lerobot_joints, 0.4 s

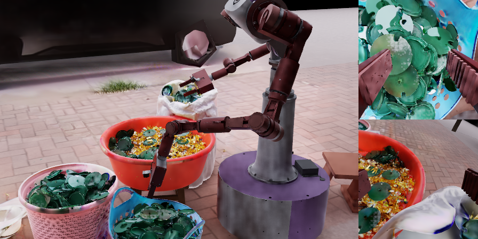R joints 85 -69 -80 -115 9 -1 -3, 272 -411 638, 92 0 -39, 12 -95 28, 92. L joints 20 68 -34 -75 -22 61 -43, 498 326 417, 30 -3 -95, -7 -100 1, 55. Camera 541 1834 1284, -10 -93 -34, -99 11 0
{"right_j1.pos": 84.6, "right_j2.pos": -69.1, "right_j3.pos": -79.8, "right_j4.pos": -115.2, "right_j5.pos": 9.0, "right_j6.pos": -1.3, "right_j7.pos": -3.4, "right_grip.pos": 100, "left_j1.pos": 19.7, "left_j2.pos": 68.4, "left_j3.pos": -34.2, "left_j4.pos": -74.6, "left_j5.pos": -21.5, "left_j6.pos": 60.7, "left_j7.pos": -42.8, "left_grip.pos": 60}

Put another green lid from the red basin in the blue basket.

{"right_j1.pos": 84.6, "right_j2.pos": -69.1, "right_j3.pos": -79.8, "right_j4.pos": -115.6, "right_j5.pos": 9.1, "right_j6.pos": -0.9, "right_j7.pos": -3.4, "right_grip.pos": 100, "left_j1.pos": 17.8, "left_j2.pos": 69.9, "left_j3.pos": -31.7, "left_j4.pos": -84.2, "left_j5.pos": -23.5, "left_j6.pos": 67.8, "left_j7.pos": -38.5, "left_grip.pos": 60}
